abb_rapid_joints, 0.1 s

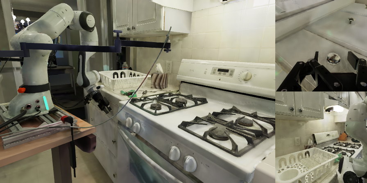R joints 9 48 6 -124 -89 132 105, 456 7 -135, 21 -64 -74, 19 76 -62, 63. Camera -278 -930 323, 73 64 -25, 66 -75 1
MoveAbsJ [8.8,48.2,6.1,-124.3,-88.6,131.9,105.2], vmax, fine, tool0;
g_MoveTo 63.5;

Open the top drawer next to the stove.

MoveAbsJ [9.0,48.6,5.9,-123.7,-89.2,131.5,105.8], vmax, fine, tool0;
